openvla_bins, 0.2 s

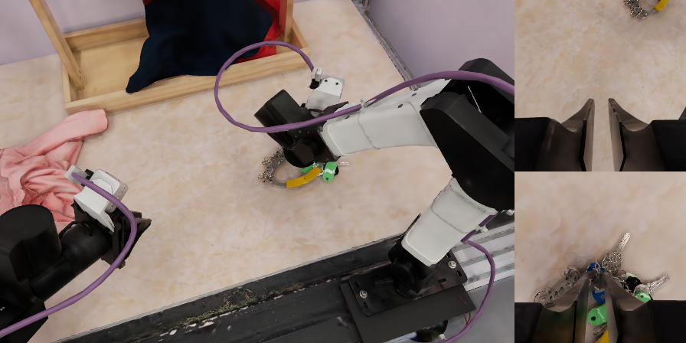R 116 -61 836, 27 -31 91, 94 29 -18, 17. L -190 77 650, 52 -47 71, 83 48 -29, 16. Camera 724, -1 -52 -85

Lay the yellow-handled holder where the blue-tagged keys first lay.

127 129 122 129 130 128 49 128 128 128 128 128 128 46
